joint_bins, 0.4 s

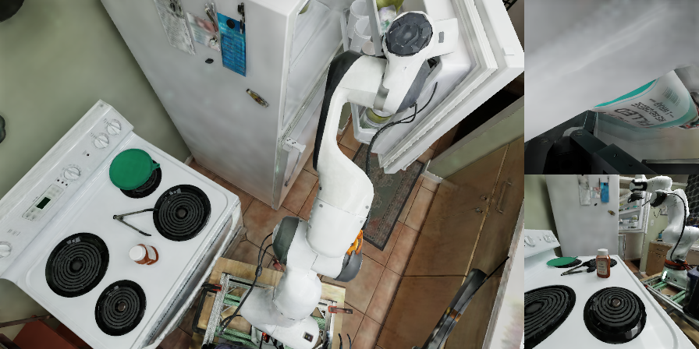R joints -14 23 5 -43 -14 111 22, 750 -178 578, 66 -31 -68, 50 86 10, 87. Camera 101 75 1159, 34 8 -94, 23 -97 0

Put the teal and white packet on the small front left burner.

131 125 127 126 128 126 135 228
